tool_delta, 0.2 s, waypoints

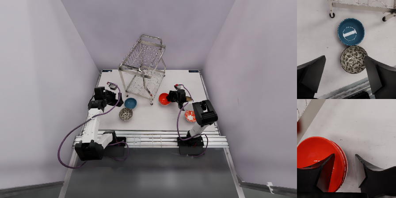R 180 930 584, -38 50 78, 92 30 25, 44. L -253 779 458, 33 67 66, 93 -14 -33, 85. Camera 982, -1 86 52, 100 2 0

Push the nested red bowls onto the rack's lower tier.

R504498502501502502501 L500500500
